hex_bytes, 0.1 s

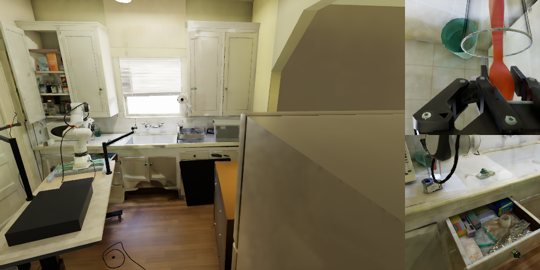R -1578 711 2558, -32 58 75, -93 -2 -37, 30. Camera 1070, 0 30 95, 100 0 0

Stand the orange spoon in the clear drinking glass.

8287FE81A800800800FF2
